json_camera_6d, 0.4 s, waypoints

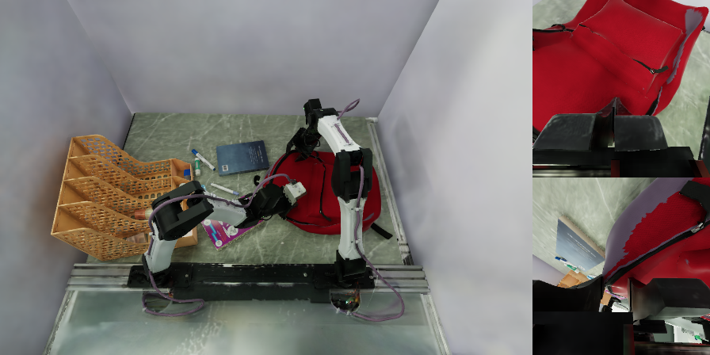R 101 -83 1074, -34 36 87, 77 64 4, 38. L 110 97 1003, 80 -16 58, 48 76 -45, 0. Camera 960, 3 -52 -85
{"right": {"position": [0.101, -0.083, 1.074], "rotation": [0.541, -0.677, 0.500, 0.767, 0.640, 0.037], "gripper": 0.038}, "left": {"position": [0.110, 0.097, 1.003], "rotation": [0.366, -0.633, -0.682, 0.479, 0.756, -0.445], "gripper": 0.000}}

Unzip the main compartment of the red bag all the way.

{"right": {"position": [0.097, -0.092, 1.076], "rotation": [0.559, -0.682, 0.472, 0.756, 0.652, 0.047], "gripper": 0.000}, "left": {"position": [0.096, 0.116, 1.022], "rotation": [0.440, -0.649, -0.621, 0.484, 0.754, -0.445], "gripper": 0.000}}
